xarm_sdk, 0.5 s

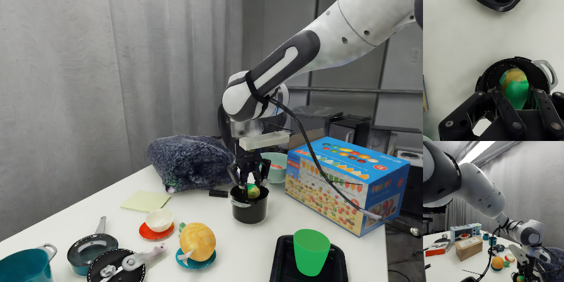R 636 -193 88, -18 13 -98, 58 81 0, 38. Camera 369 444 479, 51 -80 -32, -85 -53 -2
arm.set_servo_cartesian([636.0, -192.8, 87.7, -179.9, -12.8, 144.3])
arm.set_gripper_position(371)

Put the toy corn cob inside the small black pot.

arm.set_servo_cartesian([646.0, -195.2, 55.3, -180.3, -12.4, 144.4])
arm.set_gripper_position(52)
